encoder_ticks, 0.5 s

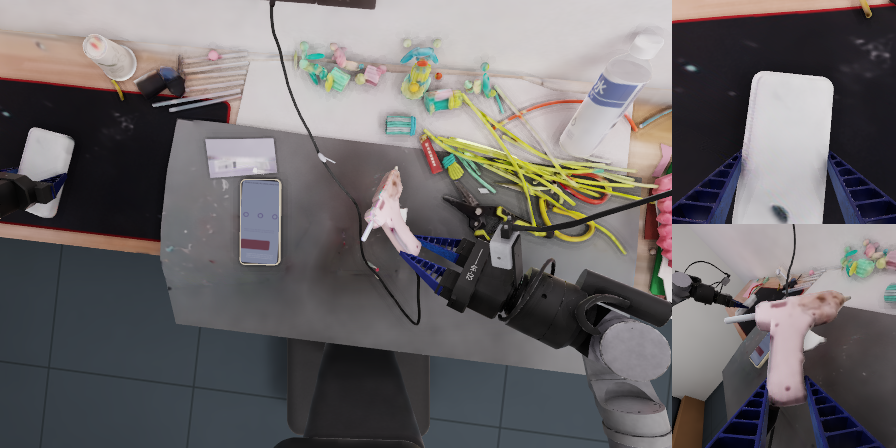R joints 15 -31 4 -113 -100 57 -137, 275 -94 116, 43 86 -27, 63 -50 -59, 35. L joints -15 64 -7 -58 81 50 125, 404 572 34, 48 -2 -87, -13 -99 -5, 79. Camera 307 -6 699, 0 5 -100, 0 -100 -5
2217,1695,2091,767,905,2693,484,35,1876,2771,1965,1391,2964,2615,3475,79

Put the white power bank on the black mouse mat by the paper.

2217,1695,2091,767,905,2693,484,0,2034,2811,1959,1046,2775,2579,3093,38
